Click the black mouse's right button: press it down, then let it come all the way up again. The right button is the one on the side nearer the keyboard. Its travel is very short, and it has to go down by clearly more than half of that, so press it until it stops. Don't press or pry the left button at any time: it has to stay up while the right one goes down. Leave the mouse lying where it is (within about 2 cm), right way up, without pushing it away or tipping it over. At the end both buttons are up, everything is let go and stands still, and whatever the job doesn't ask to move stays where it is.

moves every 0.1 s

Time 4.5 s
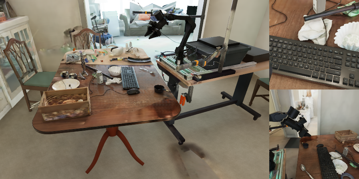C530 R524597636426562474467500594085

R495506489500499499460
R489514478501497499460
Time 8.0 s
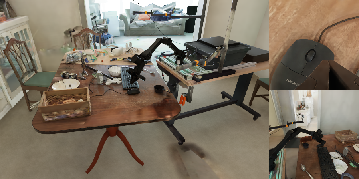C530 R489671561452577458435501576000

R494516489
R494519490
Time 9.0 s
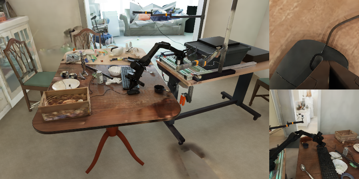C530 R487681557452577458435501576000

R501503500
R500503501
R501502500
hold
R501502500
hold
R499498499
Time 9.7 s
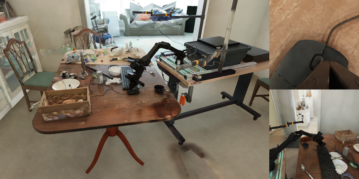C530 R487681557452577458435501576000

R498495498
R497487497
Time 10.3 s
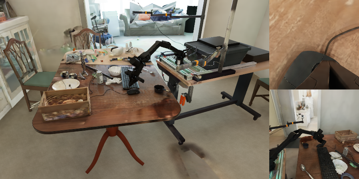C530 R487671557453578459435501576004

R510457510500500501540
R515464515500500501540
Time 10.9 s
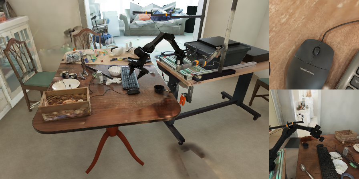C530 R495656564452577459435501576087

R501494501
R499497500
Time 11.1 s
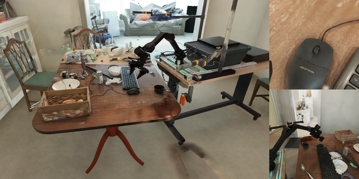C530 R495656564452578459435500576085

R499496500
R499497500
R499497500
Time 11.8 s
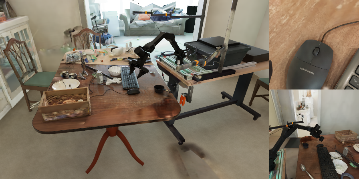C530 R495655564452577458435500576085

hold
hold
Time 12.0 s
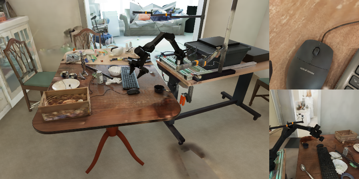C530 R495655564452577458435500576085

hold
hold
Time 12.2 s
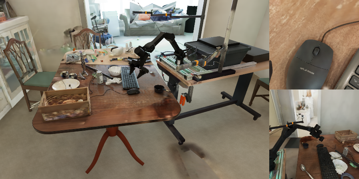C530 R495655564452577458435500576085

hold
hold
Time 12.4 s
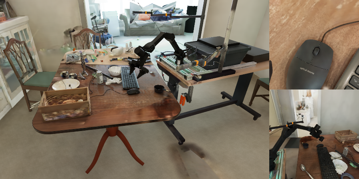C530 R495655564452577458435500576085

hold
hold
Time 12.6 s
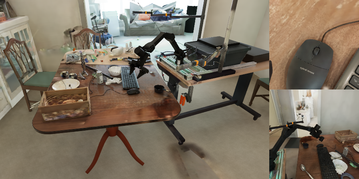C530 R495655564452577459435500576085

hold
hold
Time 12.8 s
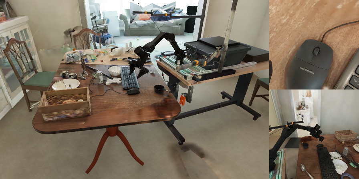C530 R495655564452577459435500576085

done
